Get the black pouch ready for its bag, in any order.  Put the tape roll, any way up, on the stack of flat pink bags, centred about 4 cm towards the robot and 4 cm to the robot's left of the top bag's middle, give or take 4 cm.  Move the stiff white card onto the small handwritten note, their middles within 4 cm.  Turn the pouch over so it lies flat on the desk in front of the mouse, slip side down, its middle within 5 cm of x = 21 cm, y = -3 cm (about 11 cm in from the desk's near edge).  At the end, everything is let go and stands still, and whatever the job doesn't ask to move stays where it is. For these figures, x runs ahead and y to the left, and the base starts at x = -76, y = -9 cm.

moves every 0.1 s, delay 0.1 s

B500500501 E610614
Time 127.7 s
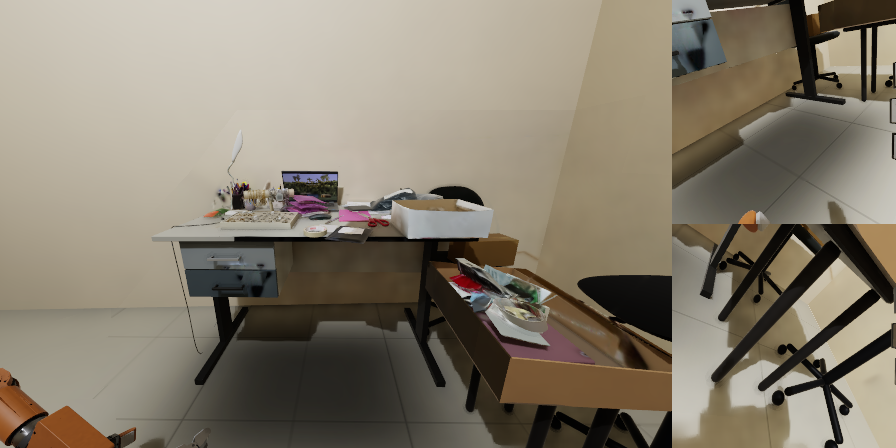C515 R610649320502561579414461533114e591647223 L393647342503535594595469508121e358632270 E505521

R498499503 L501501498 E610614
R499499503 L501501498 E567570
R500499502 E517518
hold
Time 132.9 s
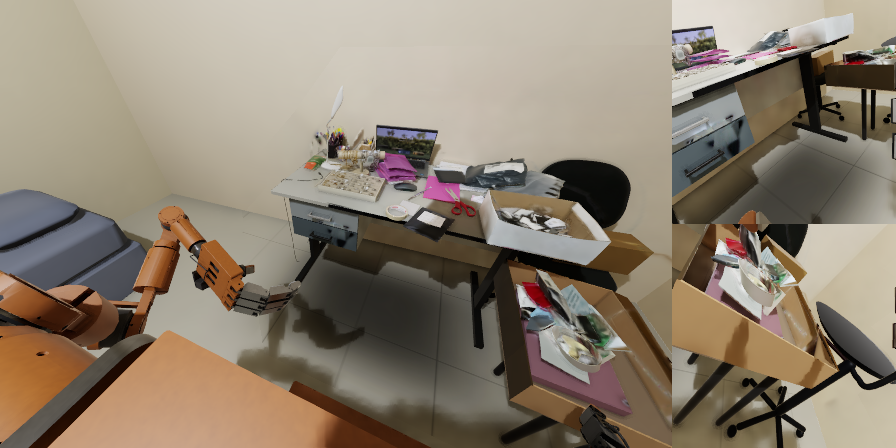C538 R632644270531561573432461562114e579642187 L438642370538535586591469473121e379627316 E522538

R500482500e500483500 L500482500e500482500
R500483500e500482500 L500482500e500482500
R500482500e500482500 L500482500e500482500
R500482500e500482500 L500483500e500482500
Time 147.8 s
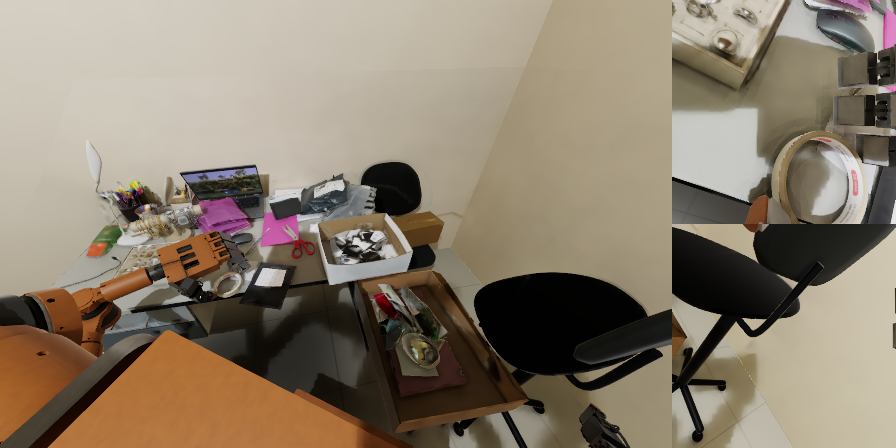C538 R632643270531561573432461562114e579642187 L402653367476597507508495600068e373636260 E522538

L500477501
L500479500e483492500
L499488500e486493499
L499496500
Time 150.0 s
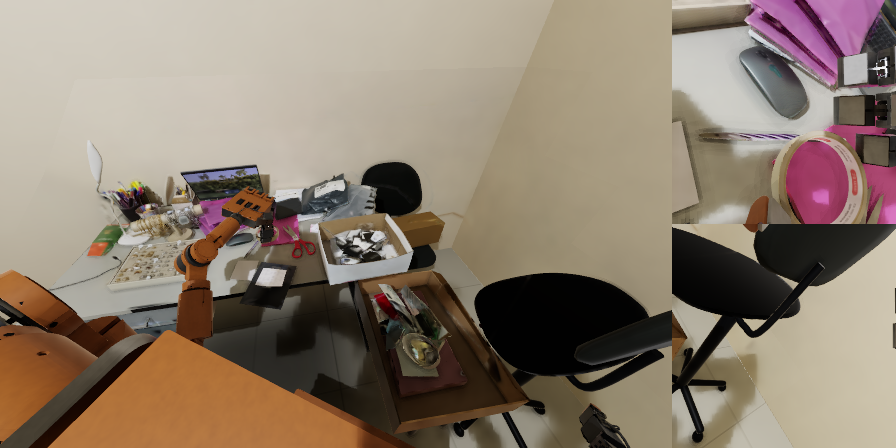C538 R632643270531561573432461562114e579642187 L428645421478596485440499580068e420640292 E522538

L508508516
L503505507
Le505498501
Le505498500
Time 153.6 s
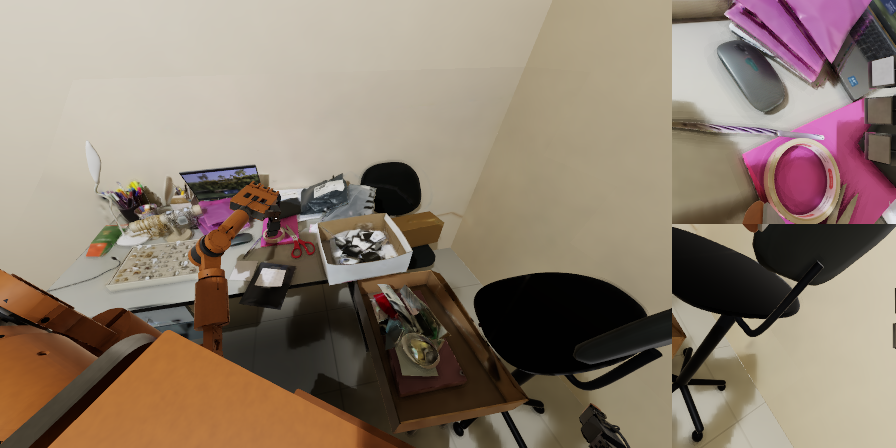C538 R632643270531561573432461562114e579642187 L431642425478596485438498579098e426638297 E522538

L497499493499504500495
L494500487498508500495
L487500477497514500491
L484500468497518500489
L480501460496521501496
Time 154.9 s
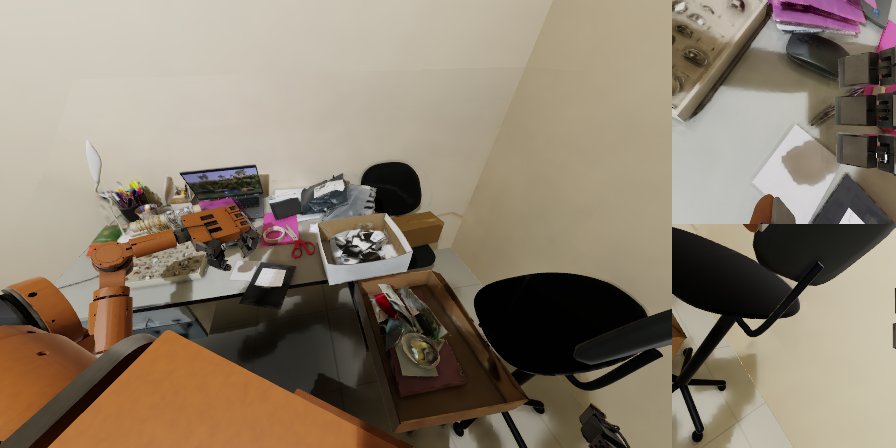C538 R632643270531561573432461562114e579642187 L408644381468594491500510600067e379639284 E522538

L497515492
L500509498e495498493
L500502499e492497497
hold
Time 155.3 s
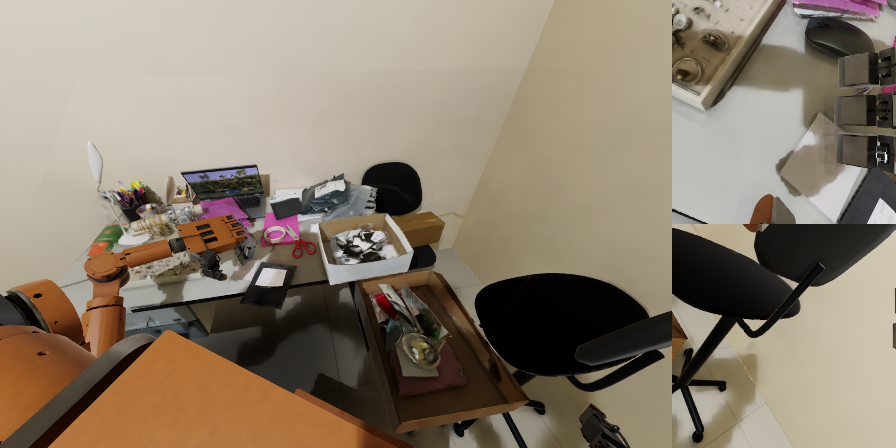C538 R632643270531561573432461562114e579642187 L407648379468594491501510599067e377639279 E522538

hold
hold
L501507502
L501515503
L501516502
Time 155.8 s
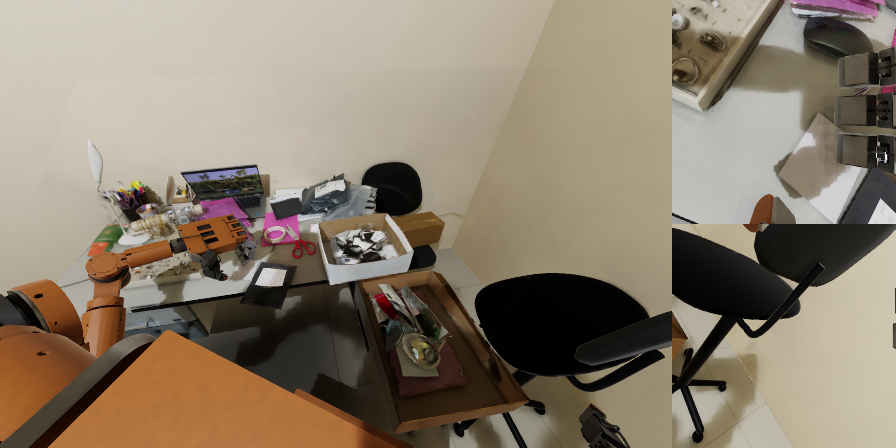C538 R632643270531561573432461562114e579642187 L407650379468594491501509600067e377639278 E522538

L501514500
L497508493e495498490
L493502485e490497485
L490501477
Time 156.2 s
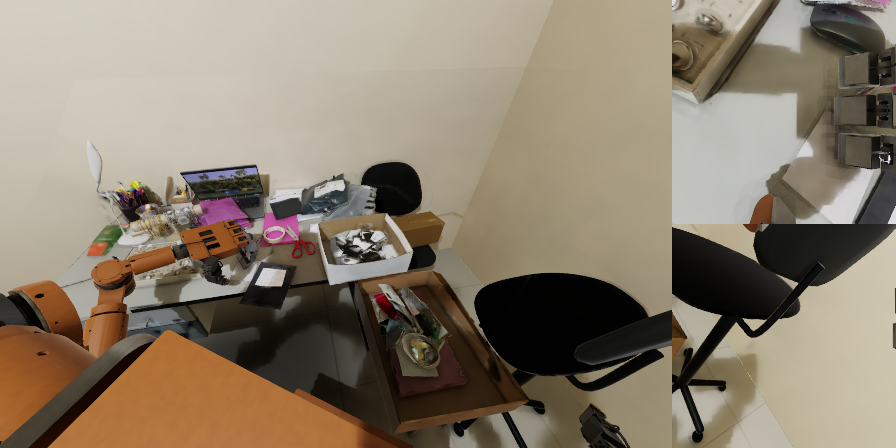C538 R632643270531561573432461562114e579642187 L406654377468594491501509600066e378639274 E522538

L488501473
L488501471
L487500471e490493472
L487500471e488491470
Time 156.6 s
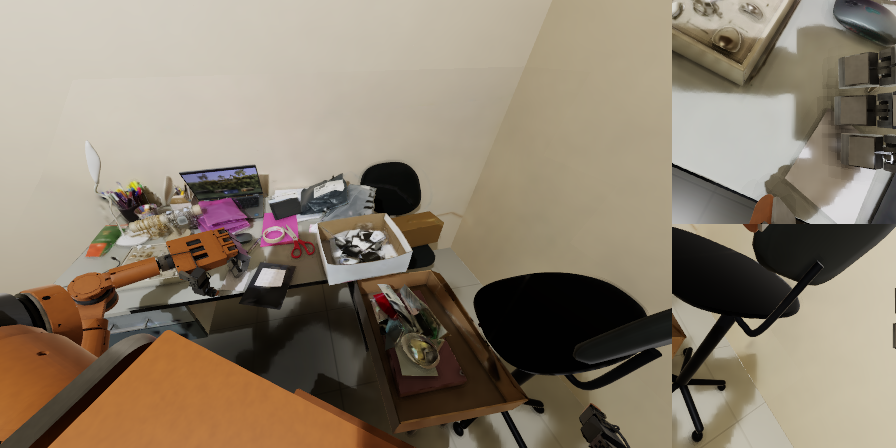C538 R632643270531561573432461562114e579642187 L401654365468594492501509600066e376638264 E522538

L487501471
L490501477
L493501482e490490481
L497500491e489492488
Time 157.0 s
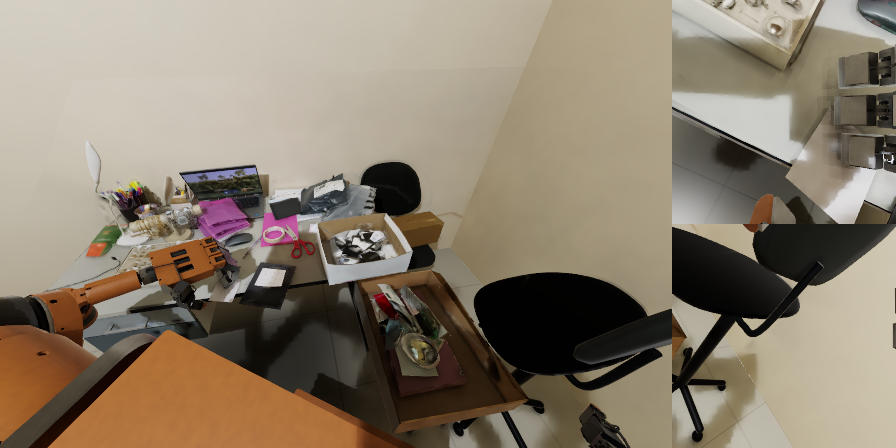C538 R632643270531561573432461562114e579642187 L397654356468594492501509600066e373635254 E522538

L499500497
hold
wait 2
L499491501
L499483503
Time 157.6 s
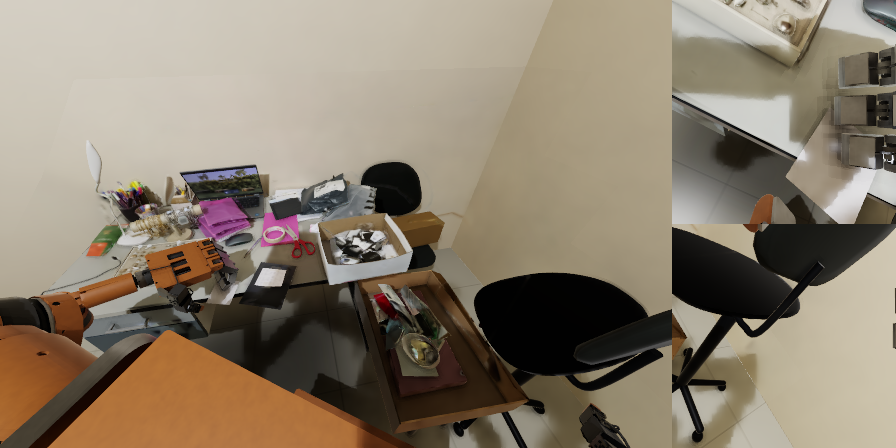C538 R632643270531561573432461562114e579642187 L396653355469594490501511599066e371633251 E522538

L501486502507500504500e495494490
L504491500513499508500e509495475
L506498496516498509500
L507502495518497510500
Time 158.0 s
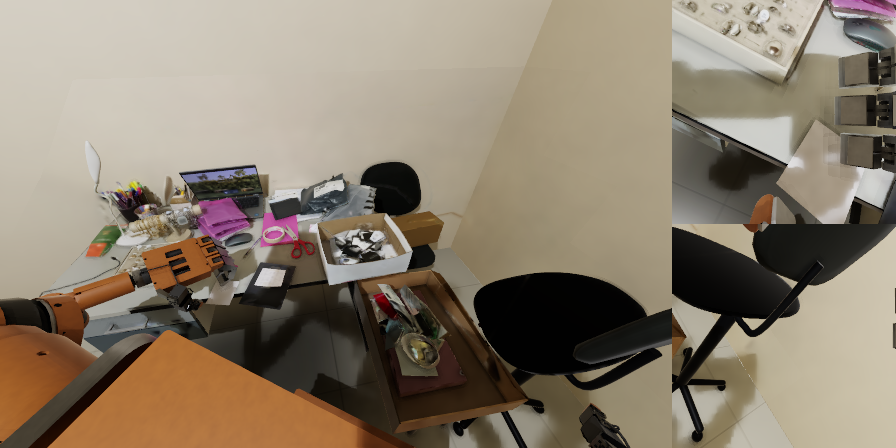C538 R632643270531561573432461562114e579642187 L397649356458591507500493600066e380634247 E522538

L507504494518496509500
L508503495519497509500e609509503
L510503495519497509500
L510503493518497509500
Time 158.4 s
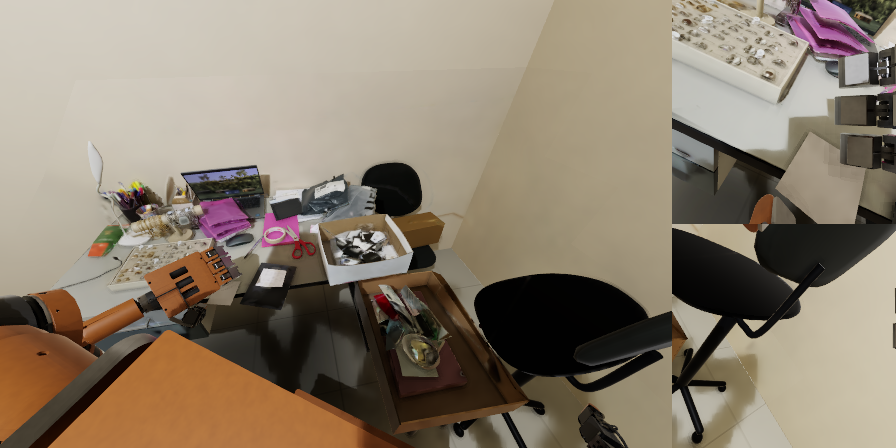C538 R632645270531561573432461562114e579643187 L400652354444577530500464593066e411637240 E522538

L509504493518497509495e538479470
L508504494518497509495e528478471
L507505493518497509500
L508505494519497509500
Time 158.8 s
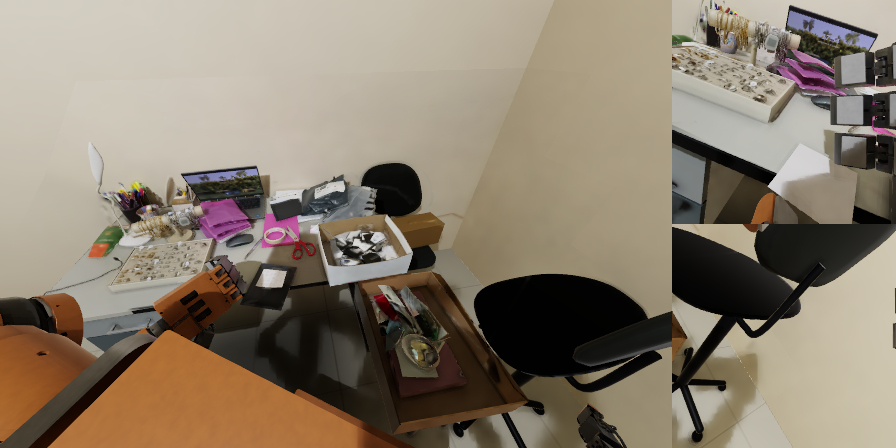C538 R632645270531561573432461562114e578642187 L403653352431556547505439579060e425629230 E522538

L508505494519497509500e497483475
L507505493518497509500e495489483
L507508494515498508500
L506511496513499506500
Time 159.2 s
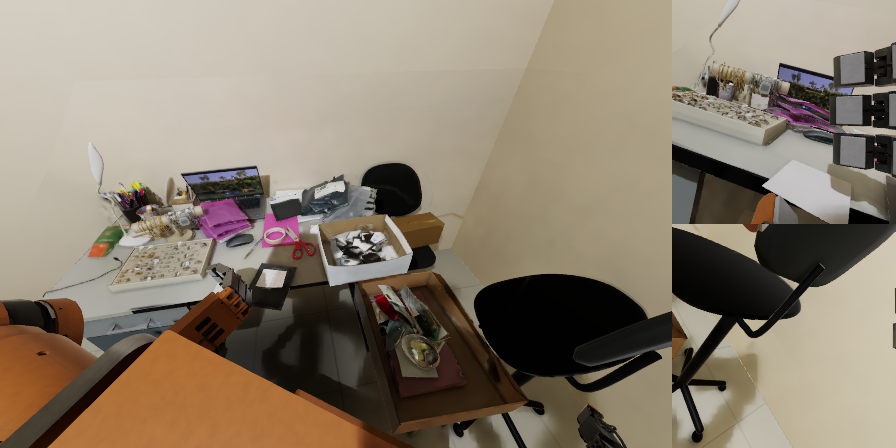C538 R632645270531561573432461562114e578642187 L406655349423531557513421560061e426624224 E522538

L503514499507499503500e486503499
L502516500e479502494
L500510499
L500503500
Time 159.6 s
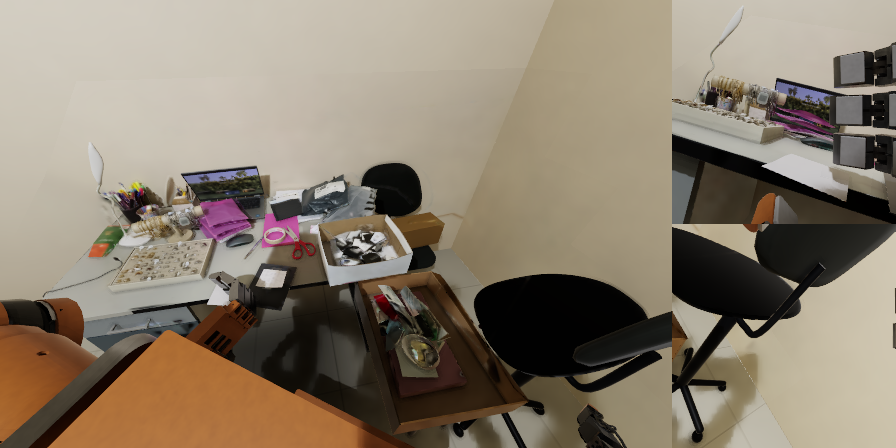C538 R632645270531561573432461562114e578642187 L407661349422525558514418555061e424625224 E522538

hold
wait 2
L502500509
L504500518
L505499521e483506505
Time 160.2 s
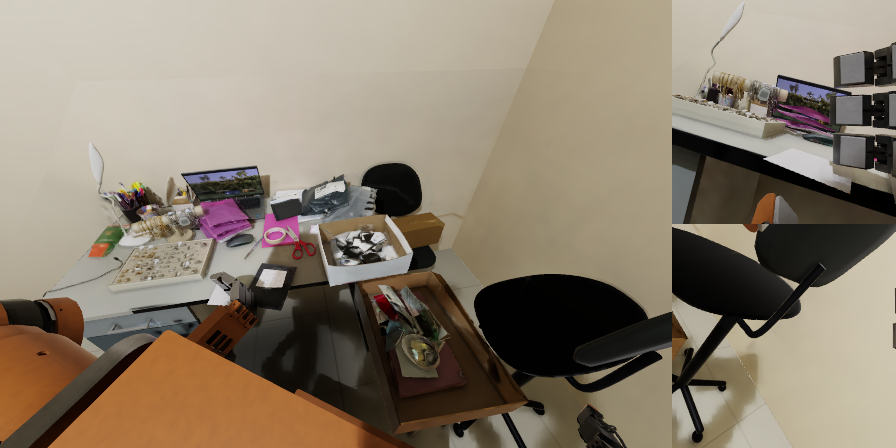C538 R632645270531561573432461562114e578642187 L407661352422526557514418556061e422626225 E522538

L504499519e477505502
L503499515
L503499513
L502499507501500500460e489502501
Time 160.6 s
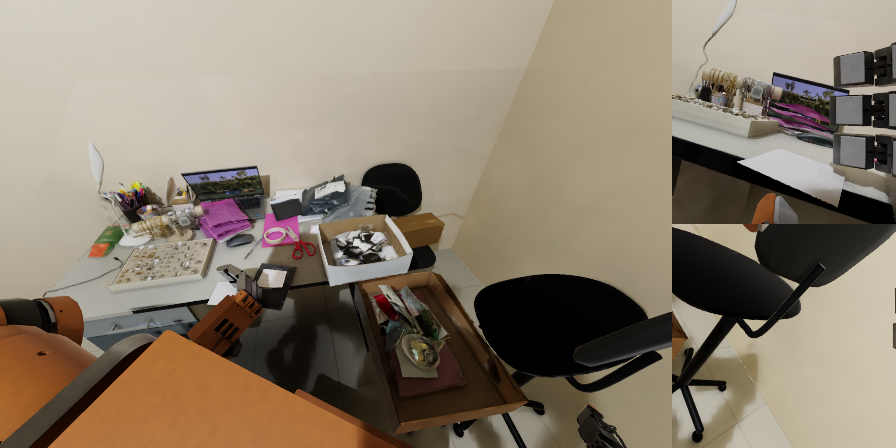C538 R632645270531561573432461562114e578642187 L409661359422526557514418556061e417628227 E522538

L501499502501500500460e489500498
L500500500500500500488
L500500500500500500479
hold
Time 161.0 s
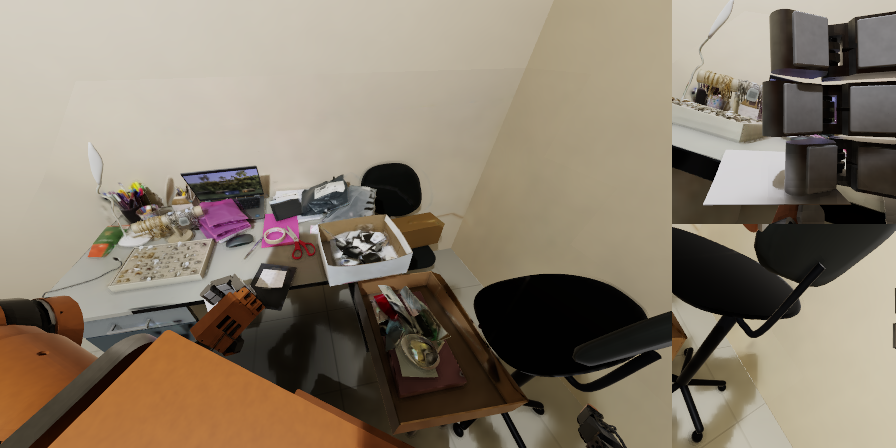C538 R632645270531561573432461562114e578642187 L409660360422524558515417554000e415629227 E522538

hold
hold
L500492500
L500484499
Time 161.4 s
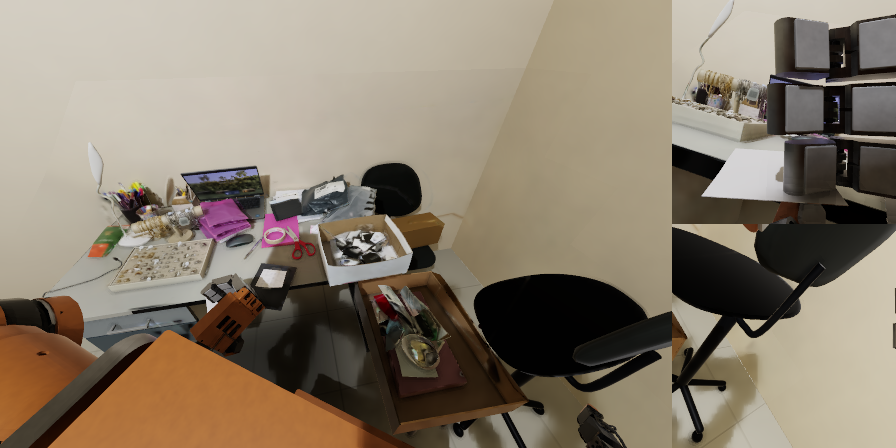C538 R632645270531561573432461562114e578642187 L409660360422525558514418555000e414628226 E522538

L500475502
L501470505e483493489
L501475506e478495491
L501483506
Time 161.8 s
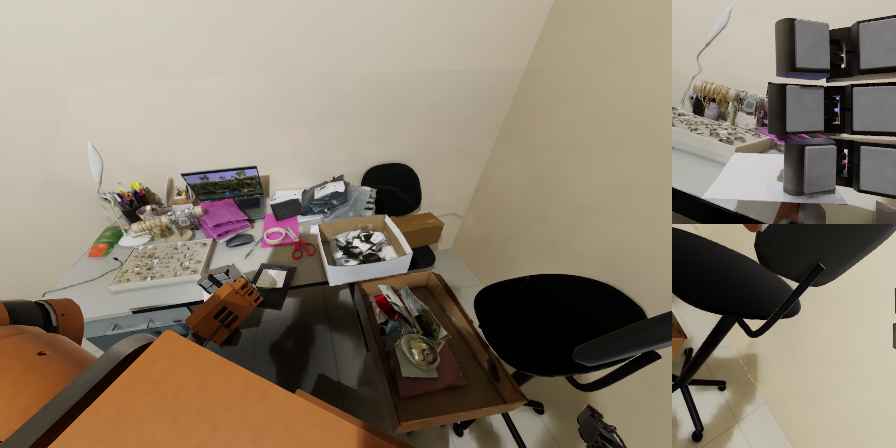C538 R632645270531561573432461562114e578642187 L410648362422524558514417554000e412627223 E522538

L500492504
L500498501
hold
hold
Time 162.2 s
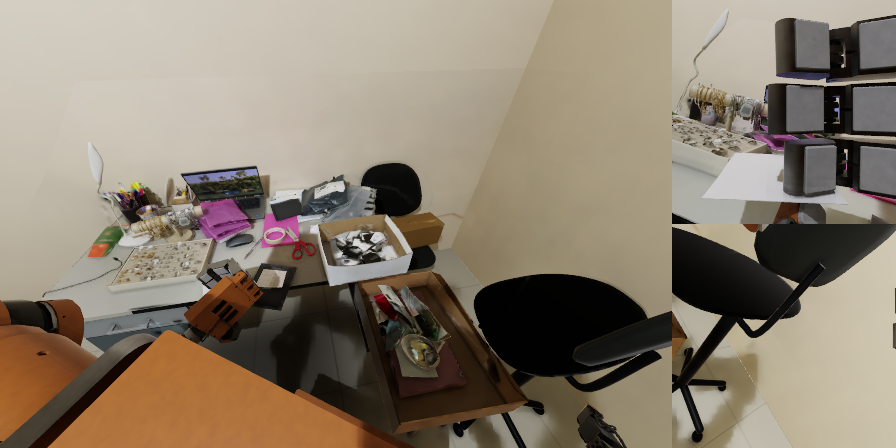C538 R632645270531561573432461562114e578642187 L410647363422525558514417555000e409627223 E522538

L504491504497503500500
L508483508494505500500
L514470515490507502500
L518463520486510502500
L519461525486514502500
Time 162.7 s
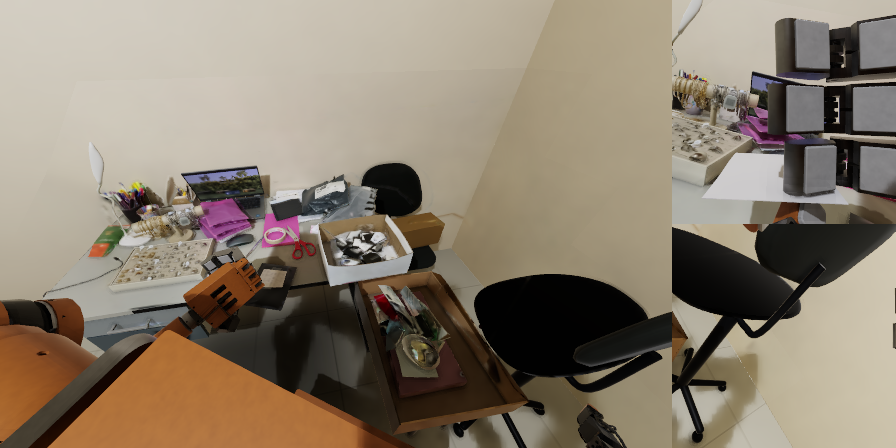C538 R631646270531561573432461562114e578641187 L414636368428531563521424561000e416629234 E522538

R500498500 L518483513485507500500e575487585
L521481515484506500500e544475579
R500502500 L527473524482510500500
R500505499 L528466532483511502500
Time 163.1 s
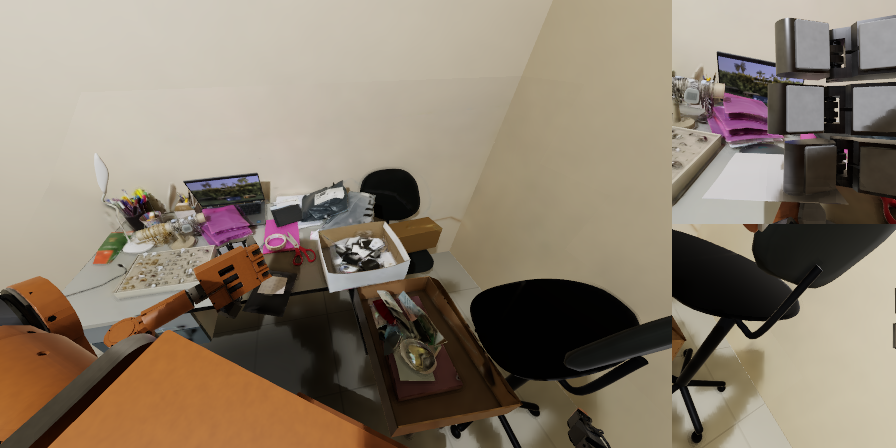C538 R631654271530561573432461562114e579643189 L424638376438548563530440575000e440637270 E522538

R500507499 L530473532483512503500
R500508499 L531477534483513502500
R501509499 L531484536483514501500e465495565
R501508499 L532487537483513501500e467488562
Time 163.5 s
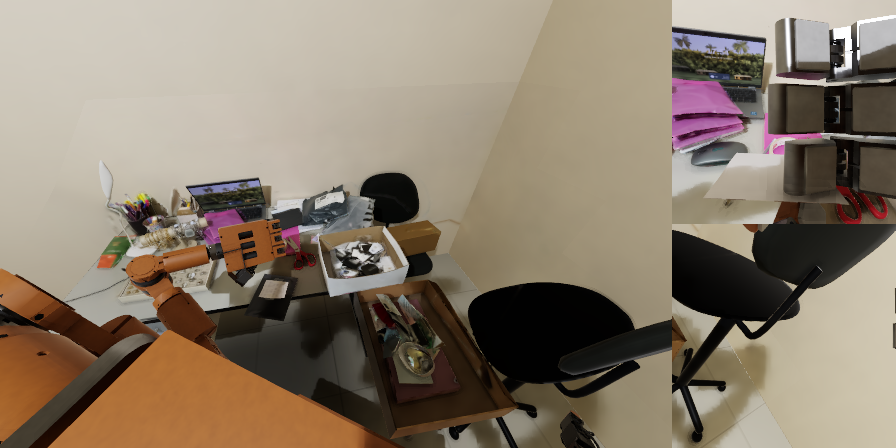C538 R631658270530561573432461562114e578642190 L438633390449564558545462581000e436633300 E522538

R500506499 L532494537484512502500
R500504500 L533497537485512501500
L534503536485511501500
L534506536486510501500
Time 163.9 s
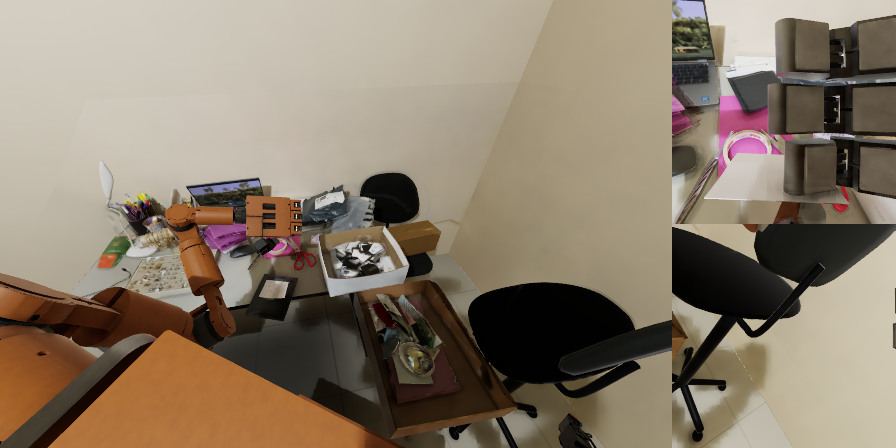C538 R631660270531561573432461562114e578642190 L452633404458576549560482578000e428624322 E522538

L534511536488509500500
L533515536489508500500
L532518534490507500500
L530519532491506500500
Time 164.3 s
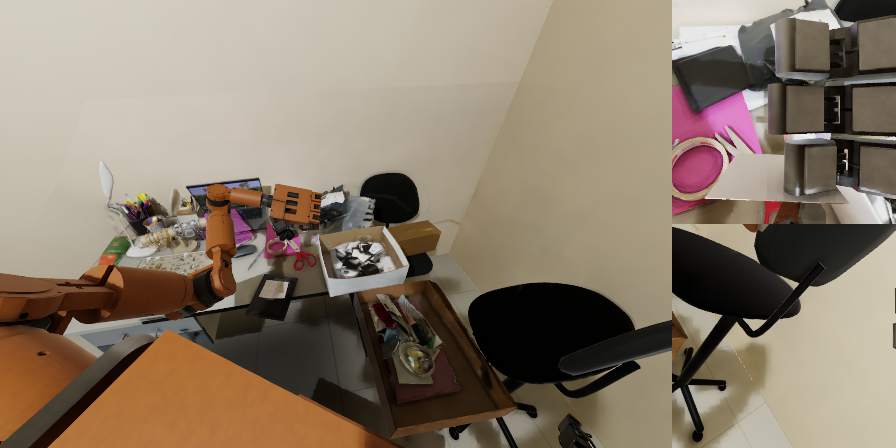C538 R631660270531561573432461562114e578642191 L467640419464584541569495572000e426609338 E522538

L522514523494505501500
L514508516496503501500
L506502508
L501499502
